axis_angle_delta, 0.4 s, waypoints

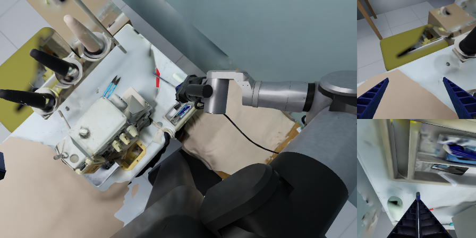R 299 -310 19, 38 13 -92, -34 94 0, 4. L 437 331 230, 78 -19 -60, -26 -97 -3, 103. Camera 169 -201 727, 2 -4 -100, -60 -80 2

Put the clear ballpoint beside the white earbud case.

right position: 0.1 0.4 -0.7; rotation: 0.07 -0.08 -0.99 4.3; gripper: 0.0
